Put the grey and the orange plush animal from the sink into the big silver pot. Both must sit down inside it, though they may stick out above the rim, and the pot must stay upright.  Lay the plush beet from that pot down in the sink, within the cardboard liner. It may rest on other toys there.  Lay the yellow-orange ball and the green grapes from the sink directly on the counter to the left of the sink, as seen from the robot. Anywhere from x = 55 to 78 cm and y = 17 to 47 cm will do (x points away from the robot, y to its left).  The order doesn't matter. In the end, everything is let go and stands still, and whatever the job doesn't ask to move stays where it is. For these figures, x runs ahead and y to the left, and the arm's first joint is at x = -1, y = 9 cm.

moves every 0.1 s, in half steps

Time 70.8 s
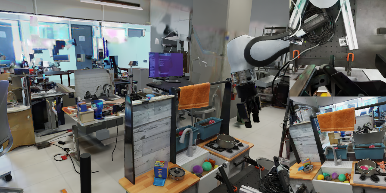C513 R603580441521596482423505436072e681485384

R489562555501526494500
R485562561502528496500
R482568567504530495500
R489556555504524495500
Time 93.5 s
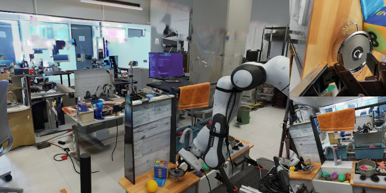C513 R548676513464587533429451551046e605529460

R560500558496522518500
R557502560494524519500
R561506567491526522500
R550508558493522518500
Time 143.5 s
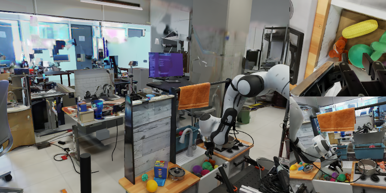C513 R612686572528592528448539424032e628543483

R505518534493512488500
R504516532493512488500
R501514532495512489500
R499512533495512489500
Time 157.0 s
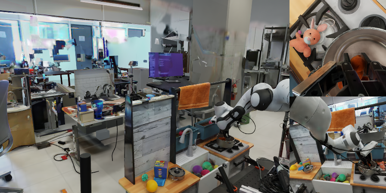C513 R654675613532591525498527404026e654564491

R502484503
R502482503
R503486500
R503488498
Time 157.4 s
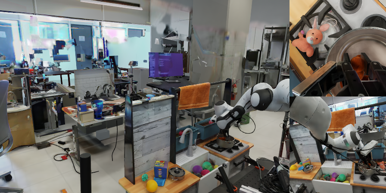C513 R653674614532591526498528404026e654564491

R502492496
R502496493
R504498492
R503464490
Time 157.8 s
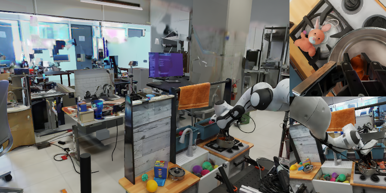C513 R653673614532591526498529404026e654563491

R503426490
R486402478
R469392461497500502500
R449430438494500505500
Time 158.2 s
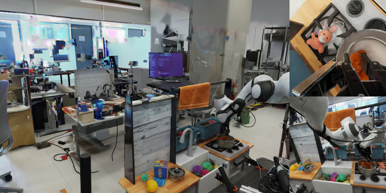C513 R651661614532591527498529404026e653552491

R434472420490500507500
R423508412490500510500
R442518431493500510500
R441524439495500511529
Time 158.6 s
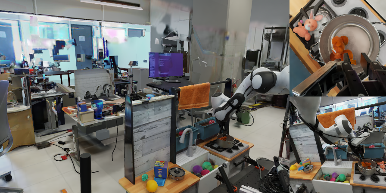C513 R643660603530593522496525403028e651542489

R439522443497498512529
R429524440497498512526
R442516455498498511516
R437516454498498511506
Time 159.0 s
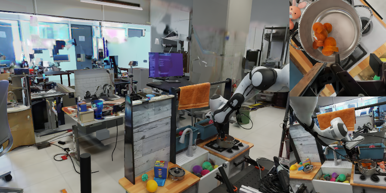C513 R635664595527594520495522402055e649539488

R433516452498498511500
R424520447498498511500
R439514461500498510500
R435516458500498510500
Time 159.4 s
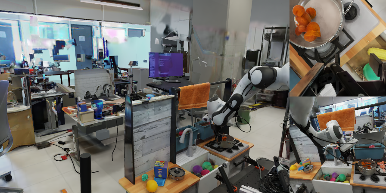C513 R627668588523596518495520402055e647537487

R432516455498498511500
R425520448498498514500
R437514462498498511500
R436514460498498511500e484492495
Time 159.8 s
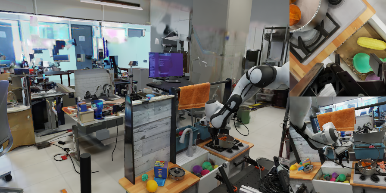C513 R619671581520597516494517402055e645536486

R429514458498500511500
R422518451499500513500
R437512464502498509500
R437514462500498510500
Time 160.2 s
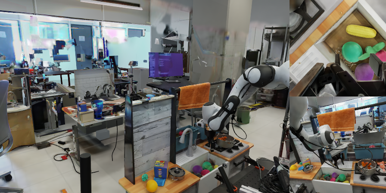C513 R610675573516598514494515401055e642535485

R433516460500498510500
R426520453499498513500
R437514464498498511500
R432516461498498511500
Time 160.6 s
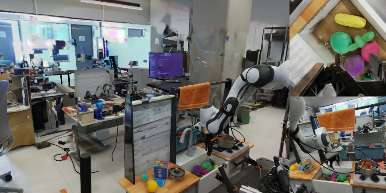C513 R603678566514598512493513401055e640535485

R426516460499500513500
R419522453498500514500
R432518465499500513500
R428522463499498513500
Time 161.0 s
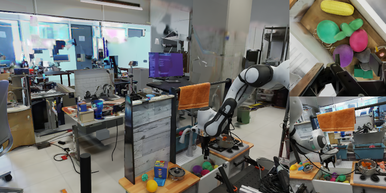C513 R595680559510599510493511401055e637535484

R426528463498498514500
R422532461498498514500
R430530469498500514500
R437536479499500513500
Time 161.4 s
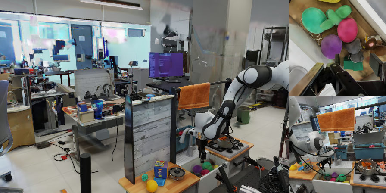C513 R588684552507599508493508401055e635536483

R449540488501500512500
R454542494502500509500
R456540498502498509500
R458536504503498508500
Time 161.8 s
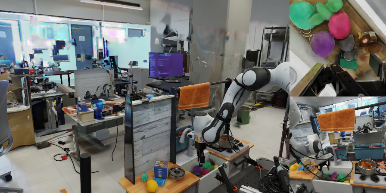C513 R585688548505600506492507401055e634539484

R460532510503498508500
R461528514505500506500
R462528516505500506500
R462528516505500506500
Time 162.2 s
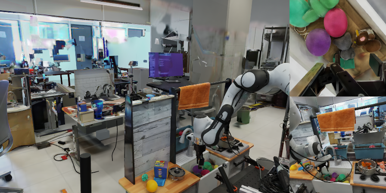C513 R584691546505600506492506401055e633541484

R463526517505498506500
R467522519505498506500
R470518520505498506500
R471514521505498506500
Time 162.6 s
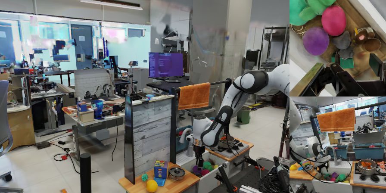C513 R583692546504600506492506400055e632542484

R472512523505498506500
R474512522505498506500
R473512520505498506500
R476512518504498505500
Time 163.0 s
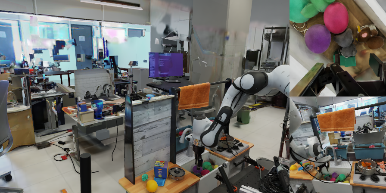C513 R581693547503600507492507401055e632543484

R481510511
R488506507
R495502504
hold
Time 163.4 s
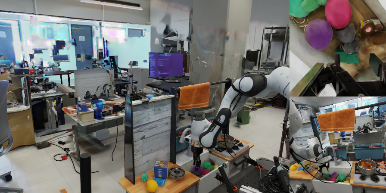C513 R579694548502600508492508401055e631546484

R503496500
R504496499
R503496498
R503496498
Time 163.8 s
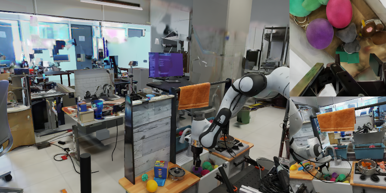C513 R579694549502600508493508401055e631546485

R503496498
R503496498
R503496498
R503496498
R505496496
R505496496
R504498495
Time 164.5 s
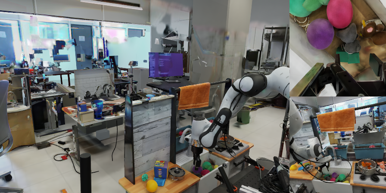C513 R579694549501600508493508401055e632546485

R502498496
R502498496
R502496496
R503496498
R503496498
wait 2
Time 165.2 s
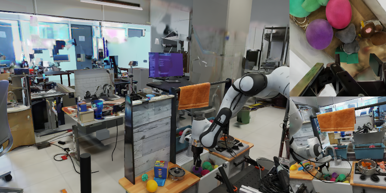C513 R579694548502600508493508401055e632545485

hold
hold
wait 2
R501530504500496500500
R502554506500494500500
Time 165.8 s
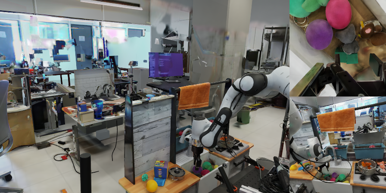C513 R579694548502600507494507400055e632546485

R503572508500492500500
R502582513501492502500
R497576520501492502500
R493566525504496502500
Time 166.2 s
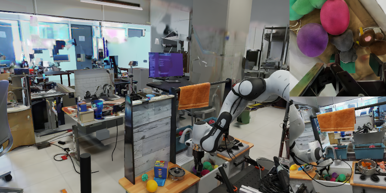C513 R581702547502600505497505400055e632551486

R490558527505498504500
R489550525505498504500
R489546523505498504500
R490544520
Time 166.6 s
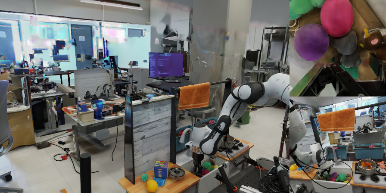C513 R581706548502600505498505400055e632556486

R490542520
R490540517
R490540517
R489536515
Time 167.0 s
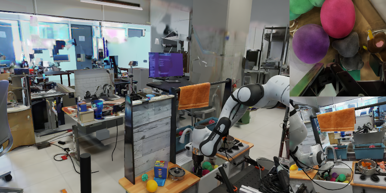C513 R581709548502600505498505400055e632559486

R489530515
R489526515
R489522515
R489520515
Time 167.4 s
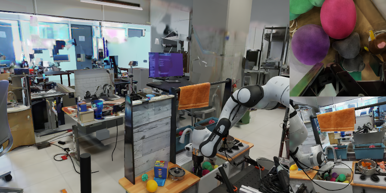C513 R581710548502600506498506400055e632560486

R491520514
R491518512
R493516508
R495510504
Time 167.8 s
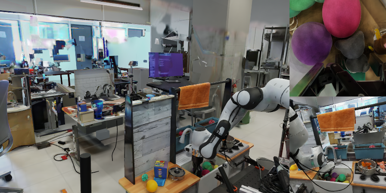C513 R580712550500600507498507400055e632563486

R498502504
hold
R503494500
R504496499
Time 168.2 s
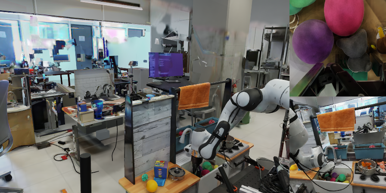C513 R579713550500600508499508400055e631564486

R505496496
R503496498
R502496496
R502496496
R502496496
R502496496
R502496496499502498460
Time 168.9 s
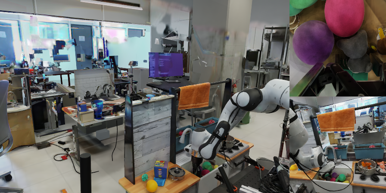C513 R580713550500600508499508400054e631564486

R502496496499502498460
R502496496499502498460
R502496496499502498460
R502496496499502498468
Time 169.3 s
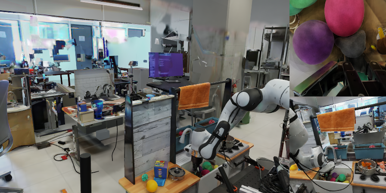C513 R580713550500600508499508400024e631564486

R502496496499502498476
R503498498499502498476
R503498498499500498476
hold
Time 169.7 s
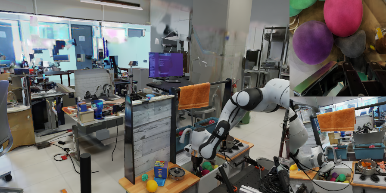C513 R580712550501600508498508400024e631563486

hold
hold
hold
R499488498
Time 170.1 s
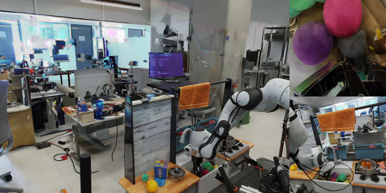C513 R580712550501600507498507400024e631562486

R499474498
R502442496
R502416493
R504394492
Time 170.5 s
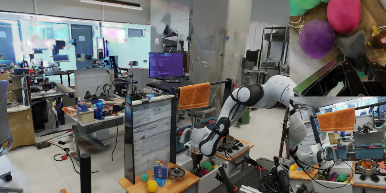C513 R580705550501600508499508400024e631557486

R507382490
R509410488
R508444484
R505476484
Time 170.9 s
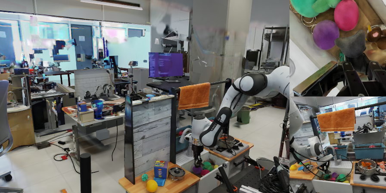C513 R581692551503600509499509400024e632545485

R501496484496502505490
R497504490496502505490
R494504495498502507490
R490500500
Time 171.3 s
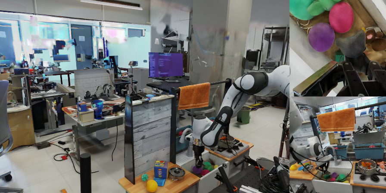C513 R582692549503600507498507400024e633543485

R491500504
R494500505
R494502505
R495504504
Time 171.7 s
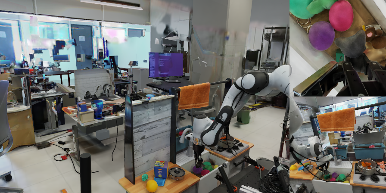C513 R581692549501600507497507400024e634543485

R497504502
R498504501
R498506501
R500506500
R500504500
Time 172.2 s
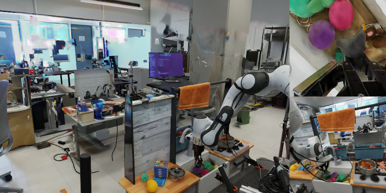C513 R581692549500600507497507400024e634544485

R501504502
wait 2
R501500504
R501500504
R517462520501498504490
R535424534501498512490
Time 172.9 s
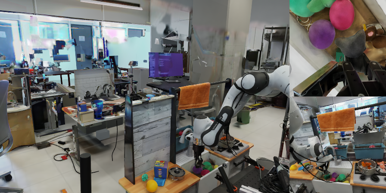C513 R581691550499600508498508400023e636543485

R553388545502498516490
R566364546500498520490
R582364544498496521490
R587372541497496522490
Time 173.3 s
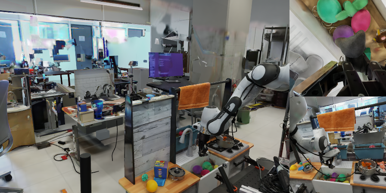C513 R590675562489599510499510401023e650535487

R585404535495496521490
R578432529494496519490
R569454526495496516490
R565468527495496516490
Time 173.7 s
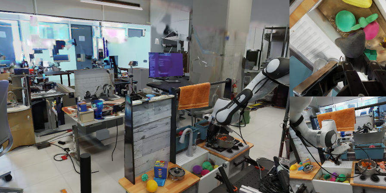C513 R604665571479597511499511401023e666531486

R561474532495496516490
R559480536493496518490
R560484545493496518490
R559486553494496519490
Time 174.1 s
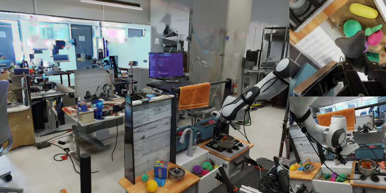C513 R615661577472595511500511401023e677533485

R557486557494496519490
R555488559494496519490
R557488560495496521490
R555488561494496522490
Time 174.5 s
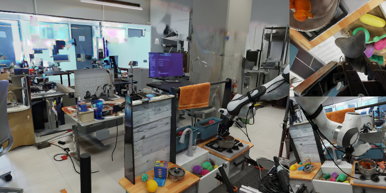C513 R626659586464593510501511401023e686539485

R555486561494496522490
R555486561495496524490
R548488559495498521490
R533492545496498518490e503552508
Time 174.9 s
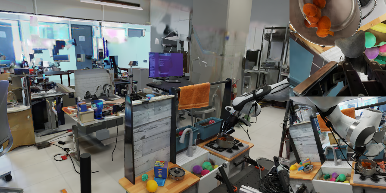C513 R637657595457590510502511401023e691546485

R523500538495498516490
R515504531496496515490
R510504527495496514490
R508506524495498511490
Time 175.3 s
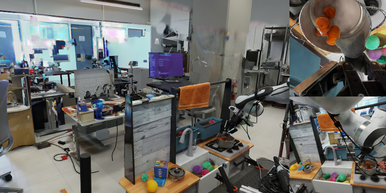C513 R642658599453588509502512401023e692552485

R505504521495498511490
R500504517496498508490
R499502516496498508490
R498500514496498508490
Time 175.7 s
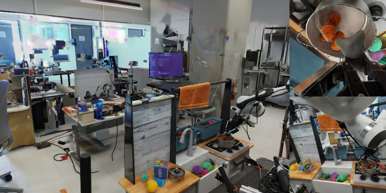C513 R645659602451587509502512401023e691556486

R497500512496498508490
R495498511496498508490
R492498506495498506490
R487498502495498506490
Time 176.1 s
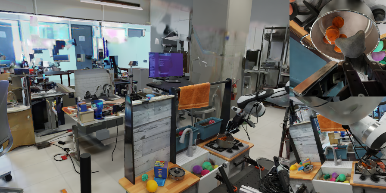C513 R647659604450586510501512401023e690558486

R486496501495498506490
R484496499495498506490
R483494497496498505490
R487496499
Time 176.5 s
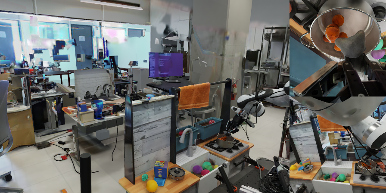C513 R646659604448585508502511401023e689559487

R492498499
hold
hold
hold
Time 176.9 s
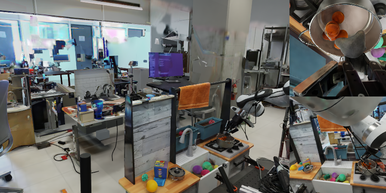C513 R645659604447585508502510401023e689560487

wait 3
R503518498
R505534496
R508544497
R509548498500498500490
R508540501
